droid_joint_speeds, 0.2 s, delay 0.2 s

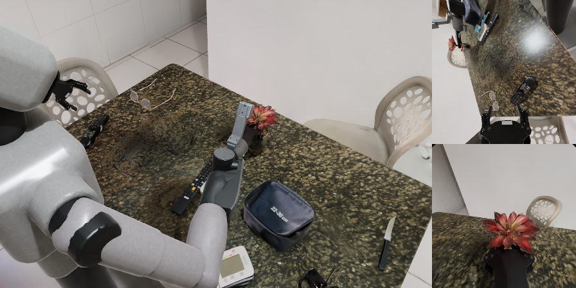R joints 31 22 -44 -76 40 11 -19, 662 -84 117, 94 24 -25, 25 -97 -1, 13. L joints 55 50 -60 -116 9 -36 -63, 306 411 171, 55 -34 -76, -71 30 -64, 70. Camera -74 -579 927, 51 48 -72, 68 -73 0

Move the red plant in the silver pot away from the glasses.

[0.34, -0.20, 0.16, 0.75, -0.04, -0.17, -0.15, 1.00, 0.00, 0.00, 0.00, 0.00, 0.00, 0.00, 0.00, 0.00]
